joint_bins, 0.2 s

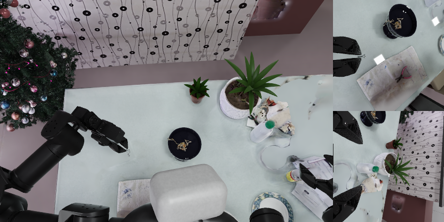R joints 23 -24 -72 -151 5 75 97, 263 -454 370, 76 29 -59, 34 -94 -2, 92. L joints -19 73 -22 -127 10 16 -86, 307 215 239, -21 -43 -88, -89 46 -2, 5. Camera 57 34 1291, 37 2 -93, 4 -100 0

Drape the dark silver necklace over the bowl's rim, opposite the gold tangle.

128 128 128 128 128 128 128 255 98 103 121 126 132 163 110 4
